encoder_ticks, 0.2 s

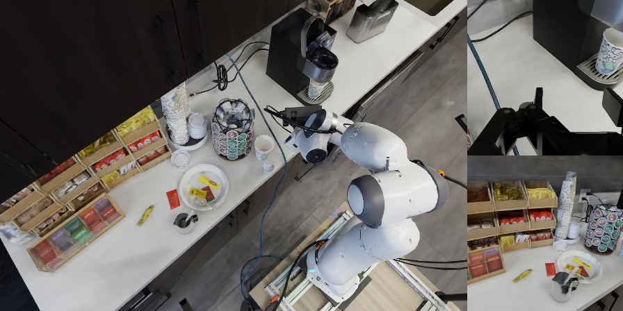R joints 7 -6 -38 -139 -153 163 -29, 511 -290 252, 69 -52 -50, -59 -81 4, 66. Camera 100 388 1344, 34 -28 -90, -63 -77 0
2131,1985,1618,468,308,3905,1722,66

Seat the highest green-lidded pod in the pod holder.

2122,1897,1645,403,342,3930,1645,66
